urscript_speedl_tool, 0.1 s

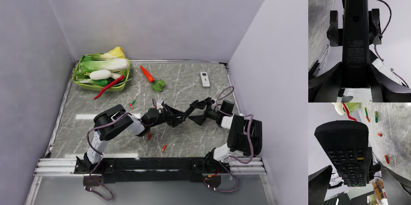R 234 843 466, -82 26 52, 6 93 -37, 89. L 174 825 423, 91 8 39, -6 -94 33, 47. Camera 953, 2 85 52, 100 -2 0

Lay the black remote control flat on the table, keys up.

speedl(in_tool([0.007, -0.007, -0.001, 0.02, 0.01, -0.03]), a=5) # right
rq_move(0) # right
speedl(in_tool([0.000, 0.000, 0.000, 0.00, 0.00, 0.00]), a=5) # left
rq_move(250) # left
